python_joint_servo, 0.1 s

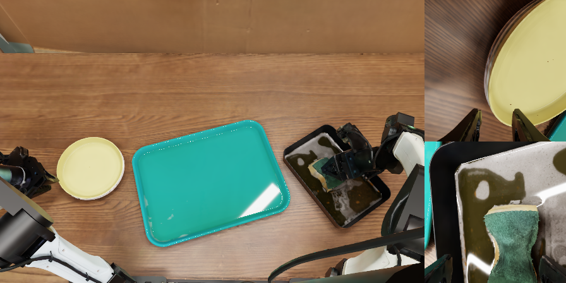R joints -23 103 64 -53 -31 -46, 316 -289 76, 19 47 -86, 43 -83 -36, 65. L joints 51 111 79 -63 21 10, 257 468 85, 22 -30 -93, 62 -69 37, 26. Camera -22 30 915, 44 1 -90, 1 -100 -1
right.servo_j([-0.406, 1.801, 1.122, -0.922, -0.545, -0.798])
right.gripper.move(0.065)
left.servo_j([0.885, 1.941, 1.373, -1.105, 0.364, 0.168])
left.gripper.move(0.026)

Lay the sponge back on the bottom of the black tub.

right.servo_j([-0.442, 1.718, 1.253, -1.086, -0.530, -0.829])
right.gripper.move(0.066)
left.servo_j([0.923, 1.869, 1.519, -1.267, 0.349, 0.224])
